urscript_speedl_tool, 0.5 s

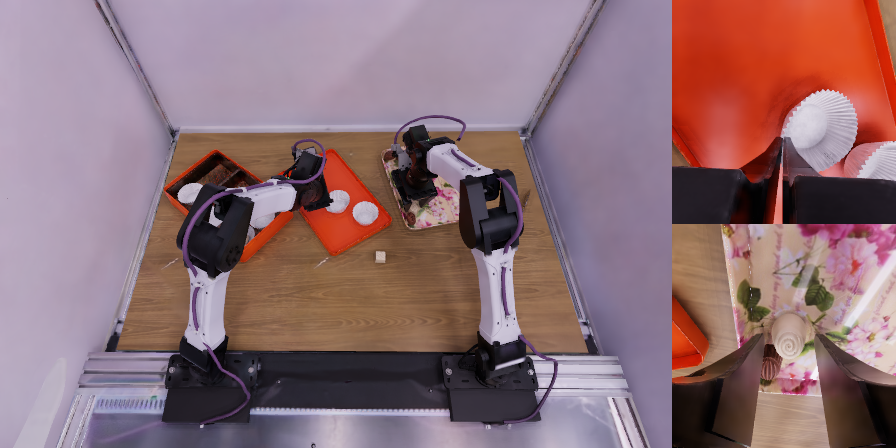R 199 928 641, -7 97 23, 95 0 31, 43. L -48 912 643, 21 76 61, 94 -33 8, 3. Camera 952, -2 85 53, 100 2 0

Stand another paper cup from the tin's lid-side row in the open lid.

speedl(in_tool([0.000, 0.001, 0.001, 0.00, 0.01, 0.00]), a=5) # right
rq_move(200) # right
speedl(in_tool([0.000, 0.001, -0.001, 0.01, 0.01, 0.01]), a=5) # left
rq_move(203) # left
